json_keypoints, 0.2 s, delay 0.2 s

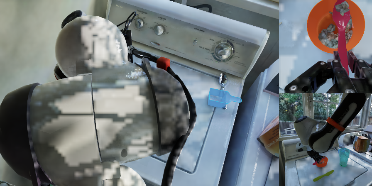R 484 321 82, 29 -28 -92, -82 -56 -9, 21. Camera 34 9 839, 48 25 -84, 52 -86 3
{"arm": {"points": [449.6, 354.1, 192.4, 501.3, 332.4, 84.3, 467.6, 309.6, 80.5]}}

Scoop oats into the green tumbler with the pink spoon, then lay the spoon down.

{"arm": {"points": [448.8, 370.1, 198.8, 496.9, 335.8, 93.8, 480.0, 324.3, 91.9]}}
